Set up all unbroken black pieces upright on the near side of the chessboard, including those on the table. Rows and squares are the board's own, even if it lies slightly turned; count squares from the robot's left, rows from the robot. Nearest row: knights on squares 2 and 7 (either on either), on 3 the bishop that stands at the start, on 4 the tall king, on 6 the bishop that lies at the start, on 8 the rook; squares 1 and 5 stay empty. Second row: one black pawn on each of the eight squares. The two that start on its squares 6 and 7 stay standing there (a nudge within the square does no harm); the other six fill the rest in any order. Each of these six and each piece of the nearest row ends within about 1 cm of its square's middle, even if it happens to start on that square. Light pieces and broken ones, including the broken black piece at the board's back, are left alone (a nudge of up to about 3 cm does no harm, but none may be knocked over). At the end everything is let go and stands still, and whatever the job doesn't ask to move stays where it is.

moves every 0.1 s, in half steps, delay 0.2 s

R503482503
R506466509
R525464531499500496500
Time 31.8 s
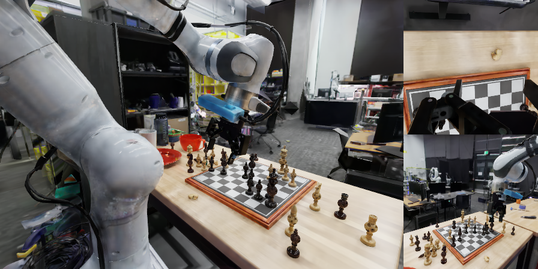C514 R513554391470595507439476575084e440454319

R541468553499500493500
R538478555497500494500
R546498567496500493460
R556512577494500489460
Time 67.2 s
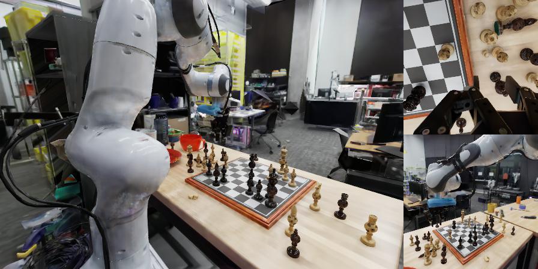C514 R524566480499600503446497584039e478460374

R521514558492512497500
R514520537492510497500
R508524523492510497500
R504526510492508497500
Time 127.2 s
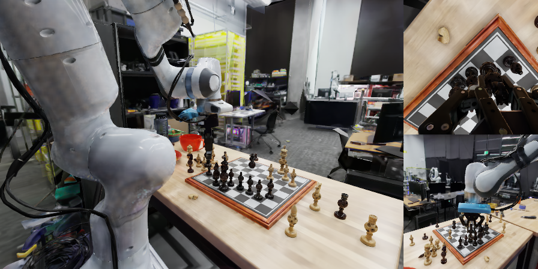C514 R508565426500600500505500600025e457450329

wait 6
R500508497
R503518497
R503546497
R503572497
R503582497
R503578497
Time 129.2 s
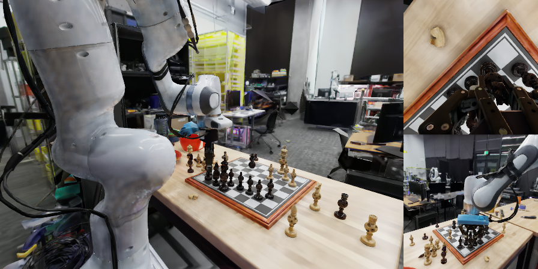C514 R508578426501600499505501600025e461449338

R500510497501498501514
R500510497501498501513
R500484500501498501513
R500460500501498501506
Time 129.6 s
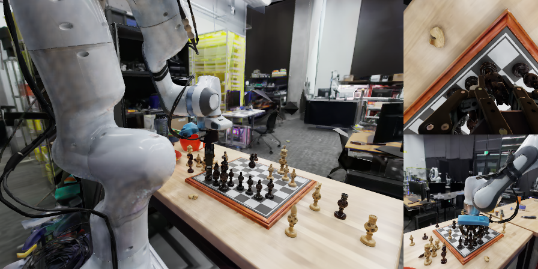C514 R508579425501600499506501600029e461449338

R500416500
R499378496
R509362486
R519364476
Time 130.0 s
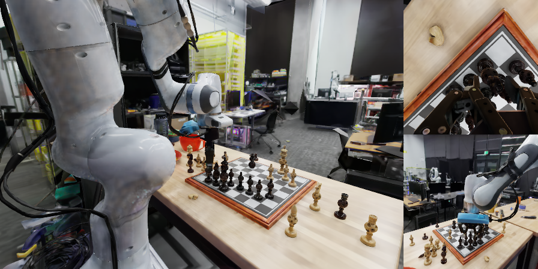C514 R509575426501600500506500600038e460449335

R540398461
R558432451
R567460445496496501500
R574480444494496503500
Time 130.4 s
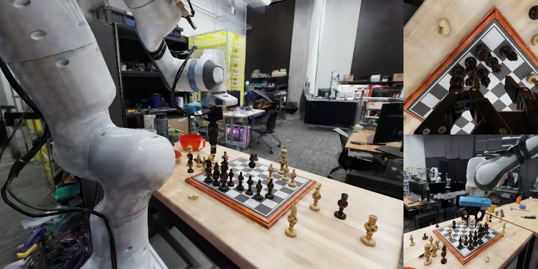C514 R513558424501600502506498600038e456450326

R577490444494496503500
R580496444494496503500
R582500444494496503500
R585504447493496501500
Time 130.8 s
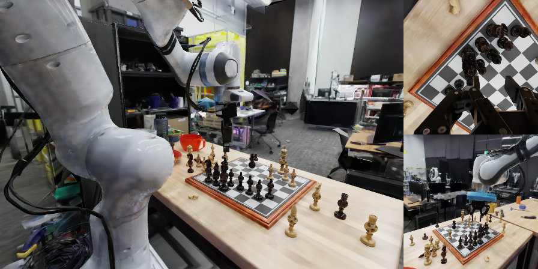C514 R524555417501600502506497600038e455451324

R585504450493496501500
R588506452494496503500
R589508454496496501500
R592510454496496501500
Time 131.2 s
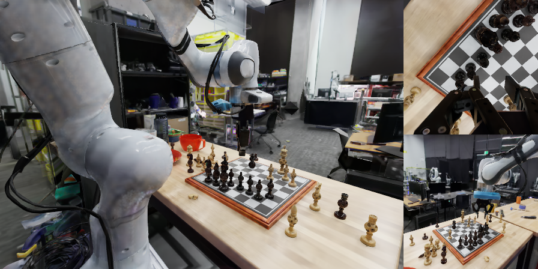C514 R536556409501600502506498600038e457450325

R591520455
R585526461
R575530468
R557524481
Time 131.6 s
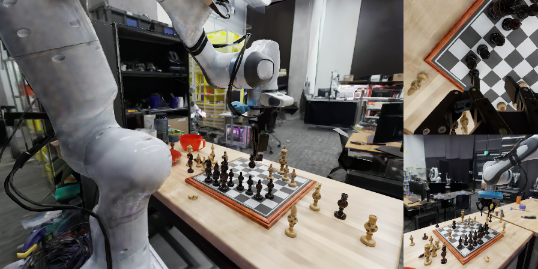C514 R548557401500600501506499600038e461450329

R537528492
R524530502
R516532504
R511532506
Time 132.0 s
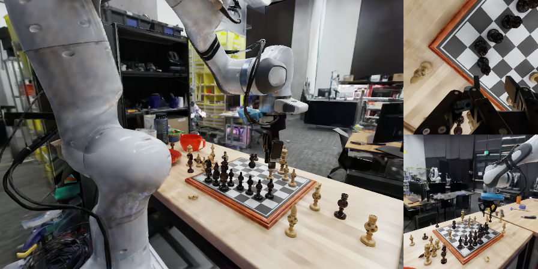C514 R556562396501600500506500600038e464450333

R507528504
R504526504
R503524506
R501522504
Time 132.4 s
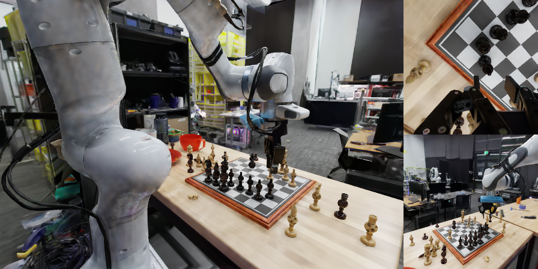C514 R557566396501600498506502600038e467450337

R501522504
R499518504
R499512504
R497506506
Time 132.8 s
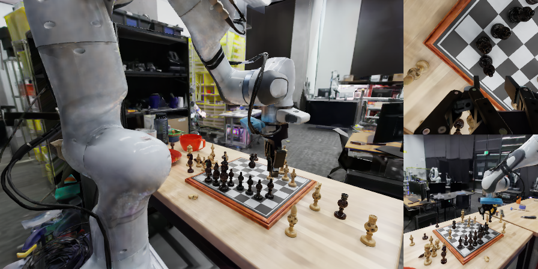C514 R558569396501600498506502600038e468450338

R497504506
R497502506
R497502506
R499502504
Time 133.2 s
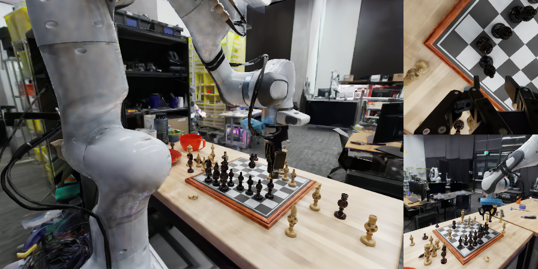C514 R558570396501600498505502600038e468450339

hold
hold
hold
hold
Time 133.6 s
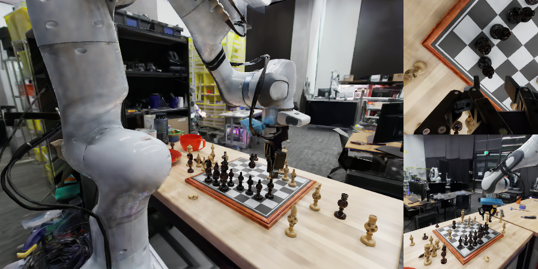C514 R558570397500600500505500600038e469450339

hold
R499524501
R499550501
R497562500
R499564499
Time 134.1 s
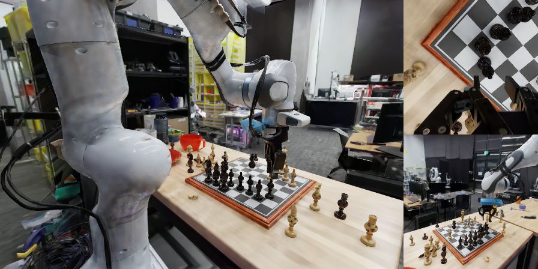C514 R558571397500600500505500600038e469450340

R500548500
R503530503
R501514504
R501504504
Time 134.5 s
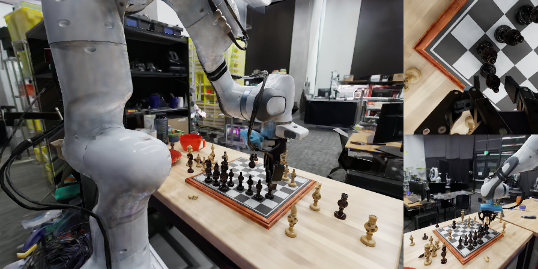C514 R558580396500600500505500600038e472451344

hold
R500498503
R500500503500500500491
R499500504500500500491
R499500504500500500465
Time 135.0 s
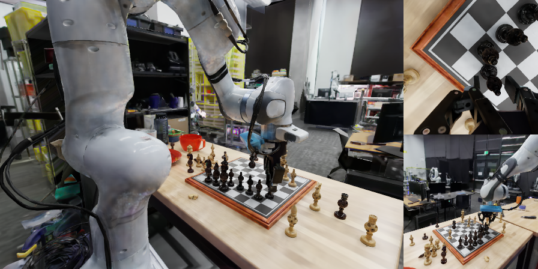C514 R558581396500600500505500600037e473451345

R500500503500500500471
R500480500500500500475
R500460500500500500480
R497428486500500500480
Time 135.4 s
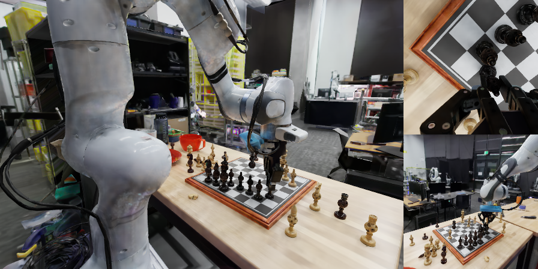C514 R558581397500600500505500600020e473451345

R489400469499500501480
R481404449
R478420438
R479446439
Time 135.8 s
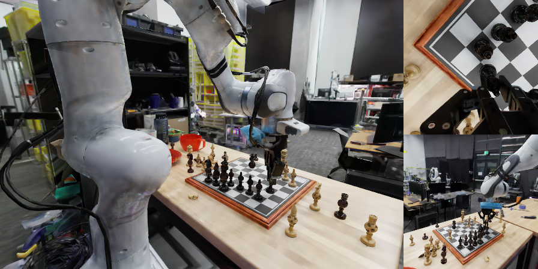C514 R558575397500600501504499600020e470450341

R481482452
R482508465494502500490
R485520473493502501490
R490522479493502499490
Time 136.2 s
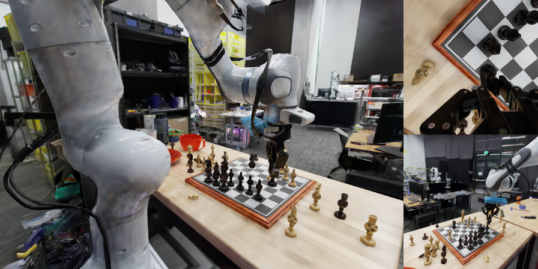C514 R557567391500600502504498600020e465450333

R499520482494502497490
R503520483496502496490
R506520483494502497490
R506520483494502497490
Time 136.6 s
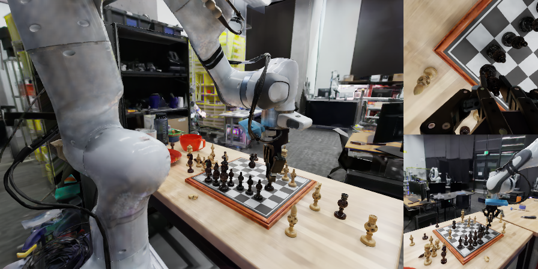C514 R554570390499600502504498600020e465450333

R506514486
R506510486
R504504487
R504502487
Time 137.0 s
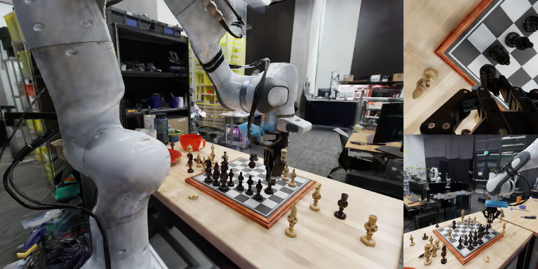C514 R554573390499600501504499600020e466450335

R504500487
R504500487
R504500487
R503500492
R501498496
